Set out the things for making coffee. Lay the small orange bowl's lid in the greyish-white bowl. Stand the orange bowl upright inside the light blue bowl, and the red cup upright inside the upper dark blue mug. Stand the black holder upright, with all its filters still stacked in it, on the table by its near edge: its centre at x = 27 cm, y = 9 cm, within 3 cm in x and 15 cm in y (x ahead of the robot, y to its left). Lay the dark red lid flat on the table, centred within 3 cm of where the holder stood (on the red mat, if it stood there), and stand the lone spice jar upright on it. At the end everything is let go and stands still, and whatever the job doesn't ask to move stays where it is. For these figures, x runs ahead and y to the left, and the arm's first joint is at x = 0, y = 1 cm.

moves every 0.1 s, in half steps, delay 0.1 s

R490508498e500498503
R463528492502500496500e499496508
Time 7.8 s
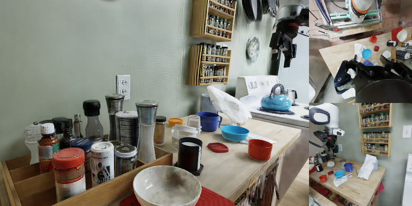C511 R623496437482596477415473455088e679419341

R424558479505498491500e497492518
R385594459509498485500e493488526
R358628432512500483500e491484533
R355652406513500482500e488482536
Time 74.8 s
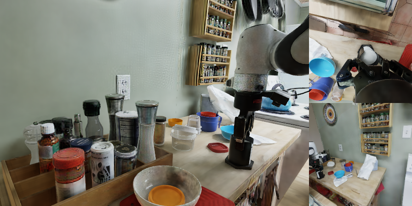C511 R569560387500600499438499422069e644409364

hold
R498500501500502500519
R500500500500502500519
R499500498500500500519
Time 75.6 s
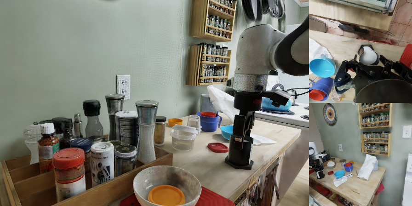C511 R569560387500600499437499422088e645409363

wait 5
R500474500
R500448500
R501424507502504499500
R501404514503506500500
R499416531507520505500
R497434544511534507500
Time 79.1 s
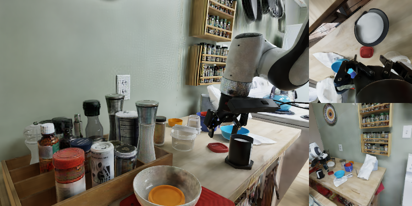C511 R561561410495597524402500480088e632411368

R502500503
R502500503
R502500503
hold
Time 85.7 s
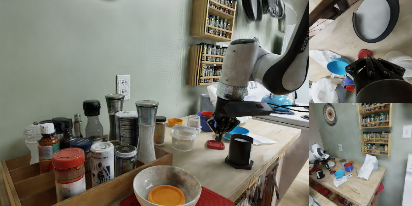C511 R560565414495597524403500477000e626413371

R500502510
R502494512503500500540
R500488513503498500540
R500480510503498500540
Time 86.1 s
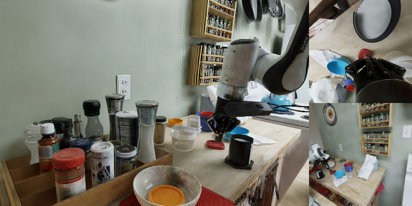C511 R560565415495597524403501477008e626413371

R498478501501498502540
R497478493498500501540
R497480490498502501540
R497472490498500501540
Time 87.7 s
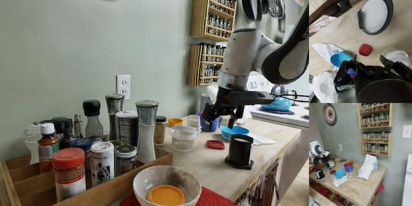C511 R560557416494597524404501473088e634411366

hold
R497504500
R497504500
R499504498
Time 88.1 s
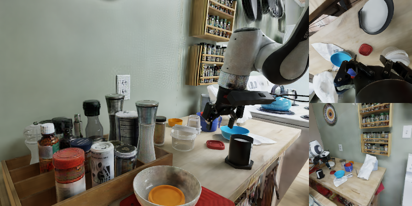C511 R560556416493597525404500473088e634411366

R499504498
hold
hold
hold
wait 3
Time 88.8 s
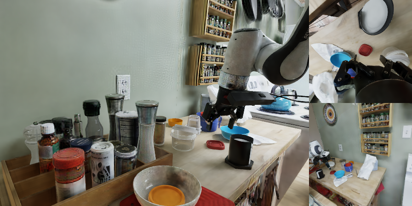C511 R560557416493597524404500473088e634411366

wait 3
R497498502
R497498502e500500500
R496496501500494497500e501500502
R494494502499488496500e501500504
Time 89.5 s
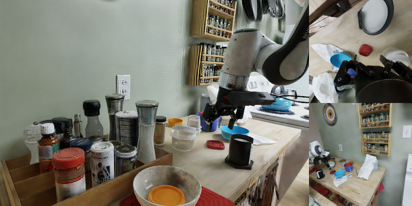C511 R560557416493597524404500474088e634411367

R494494502498482494500e505498509
R494494502497478493500e506498513
R494494499495472491500e508498517
R495494497494466489500e509498521
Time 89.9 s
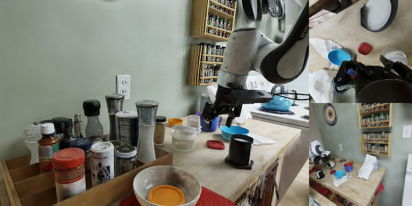C511 R559556417492597523407501464088e635410368

R496496495492462486500e509498524
R498498494490458485500e507498525
R498498494489454486500e506498526
R498500494488452484500e503500526
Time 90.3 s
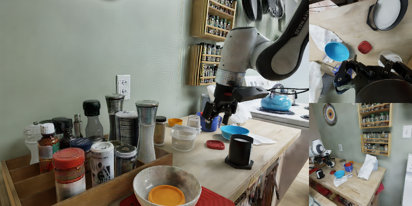C511 R558555418492598520416504446088e636410371

R499504493488450484500e501500527
R501506492488448484500e498502527
R502508490486448486500e497502525
R505510491486448486500e494502525
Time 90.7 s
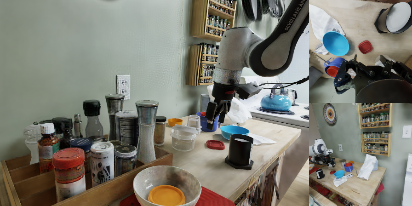C511 R558555419493599514434506425088e636410375

R505510491487448487500e493502523
R505512491487450487500e491504520
R507512489487452487500e491504517
R507512489488456489500e490504516
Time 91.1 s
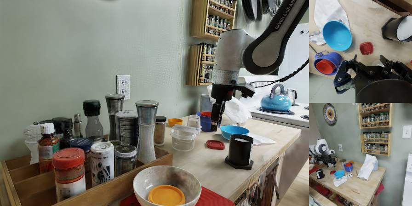C511 R559557420496600508456505410088e635411379

R505510491488460492500e490504513
R505508491488466492500e492502509
R505506491489472493500e493502508
R504504489492478493500e495502504
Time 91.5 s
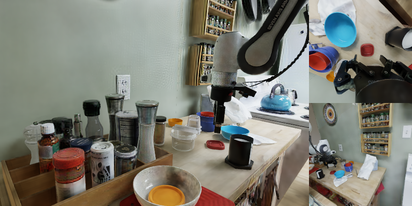C511 R560559421498600503476503403088e634411381

R503502488493484495500e497500502
R502500486493492495500e499500498
R500498484493496495500
R500496484495500497500
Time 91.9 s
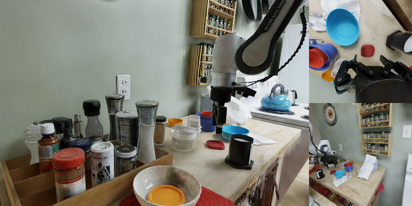C511 R560560421499600502484502401088e633411382

R502496486
R502496486
R501496489
R501496492
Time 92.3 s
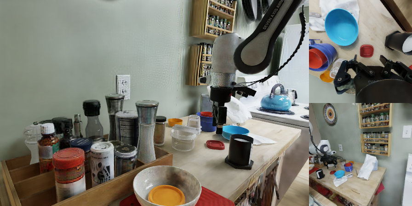C511 R560560420500600500484500401088e633411382

R502496496
R503496500
R503496500
R501496502
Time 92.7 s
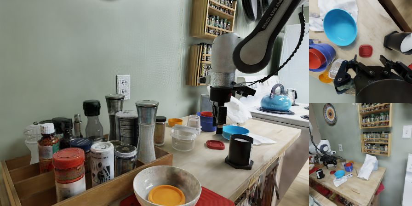C511 R560559419500600499484499401088e633411382

hold
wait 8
R503520500
R503538500
R502554503
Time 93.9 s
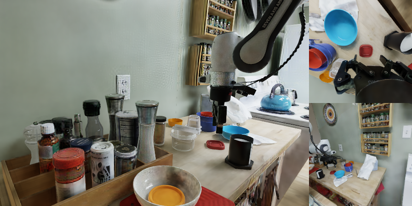C511 R560559419500600499484500401088e633411382

R498564504
R496564508
R495552509
R492546509
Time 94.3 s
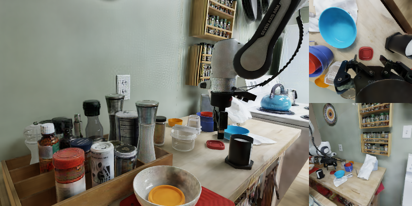C511 R561565419501600498485499401088e629413385

R489538509
R486536508504504502500
R486536508504504502500
R485532507
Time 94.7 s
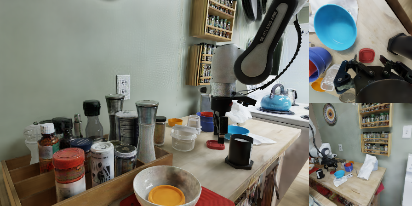C511 R562569419502600498485499401088e627414387

R484532505
R484532505
R484528505
R484524505
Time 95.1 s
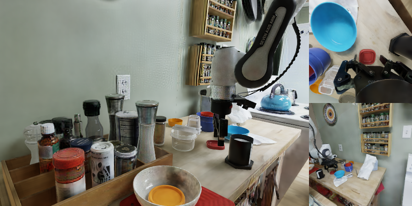C511 R562571419502600499485499401088e625415389

R484520505
R484518505
R487516503
R491512502
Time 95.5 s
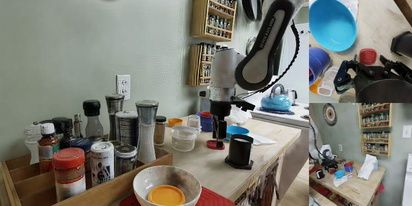C511 R561573419501600500484500401088e623416390

R494506502
hold
hold
R503496500
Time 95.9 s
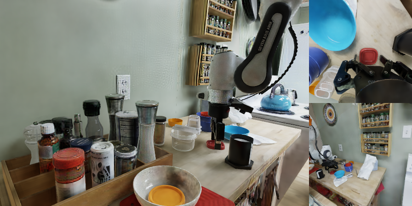C511 R560574420501600500483500401088e622417392

R503496500
R504496499
R504496499
R504496499
R504496499
R504496499
R504496499
R504496499
R504496499
R504496499
R504498499
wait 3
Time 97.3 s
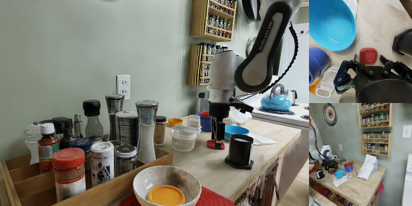C511 R560574420500600500483500401088e622417391

hold
hold
R500500500500500500460
R500500500500500500460
R500500500500500500460
